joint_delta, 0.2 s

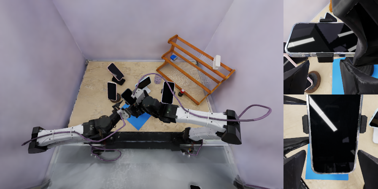R joints 70 74 54 -9 18 6, 179 43 208, 58 67 -47, 77 -63 5, 89. L joints -77 30 18 5 -41 23, 174 108 212, 81 -57 -10, -55 -69 -47, 52. Camera -108 12 855, 48 0 -88, 0 -100 1

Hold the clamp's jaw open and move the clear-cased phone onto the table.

R500500500500500499459 L503500505491503494458
